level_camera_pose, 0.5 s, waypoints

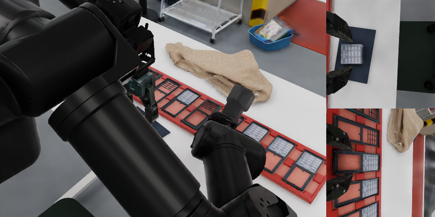R 215 745 683, 47 69 54, 76 -1 -65, 54. L -67 732 765, 0 100 0, -78 0 63, 59. Camera 763, 0 67 74, 100 0 0
R554686421547569554576499435054 L483683441500600500422500563059

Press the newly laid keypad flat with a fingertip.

R554687421547570554576499435067 L483683442500600500422500563060
